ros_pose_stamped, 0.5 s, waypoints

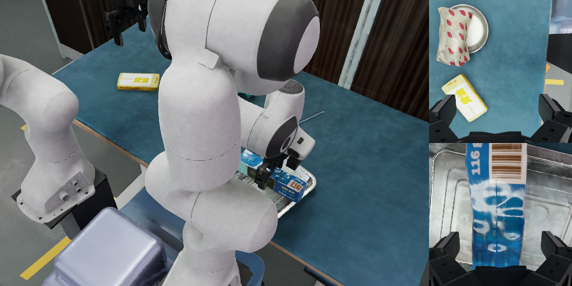R 312 -236 45, 0 0 -100, -100 2 0, 85. L 329 252 304, -1 1 -100, -100 1 1, 85. Camera -306 -473 909, 55 38 -75, 57 -82 0
right_pose: {position: {x: 0.3124, y: -0.2360, z: 0.0454}, orientation: {x: -0.699, y: 0.715, z: 0.001, w: 0.000}}
right_gripper: {position: 0.0850}
left_pose: {position: {x: 0.3293, y: 0.2522, z: 0.3039}, orientation: {x: 0.704, y: -0.710, z: -0.006, w: 0.002}}
left_gripper: {position: 0.0849}

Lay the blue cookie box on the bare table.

right_pose: {position: {x: 0.3136, y: -0.2353, z: 0.0441}, orientation: {x: -0.696, y: 0.718, z: -0.001, w: 0.001}}
right_gripper: {position: 0.0219}
